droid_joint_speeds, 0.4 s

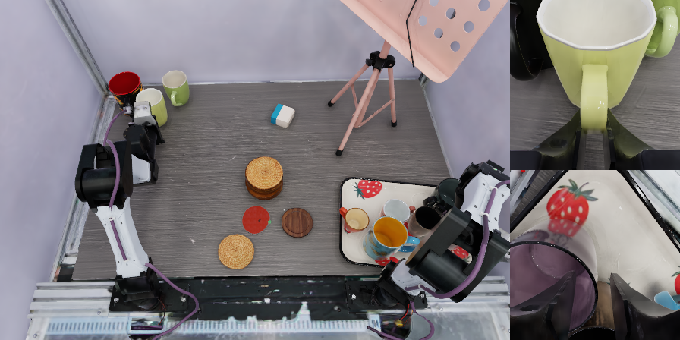R joints -43 78 53 -68 25 98, 125 -471 78, -32 -28 -91, -64 76 -1, 34. L joints 6 121 50 61 0 0, 526 358 57, 98 10 -16, 10 -99 0, 15. Camera -172 10 951, 50 2 -86, -1 -100 -2

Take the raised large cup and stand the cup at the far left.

[0.00, 0.00, 0.00, 0.00, 0.02, -0.01, 0.61, 0.00, -0.01, -0.01, 0.02, 0.00, 0.00, 1.00]
